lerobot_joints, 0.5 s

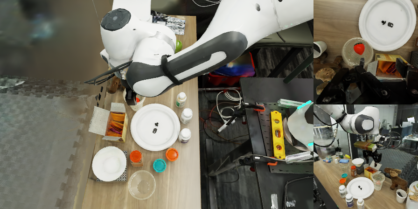R joints 6 35 -11 -95 6 128 -12, 680 -42 207, -3 -2 -100, -7 100 -2, 60. Camera 571 318 854, 3 -45 -89, -100 -7 0
{"j1.pos": 6.1, "j2.pos": 34.7, "j3.pos": -11.1, "j4.pos": -94.6, "j5.pos": 5.7, "j6.pos": 128.1, "j7.pos": -11.5, "grip.pos": 75}

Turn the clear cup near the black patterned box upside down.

{"j1.pos": 3.8, "j2.pos": 38.3, "j3.pos": 1.7, "j4.pos": -95.0, "j5.pos": -5.1, "j6.pos": 127.8, "j7.pos": 13.8, "grip.pos": 75}
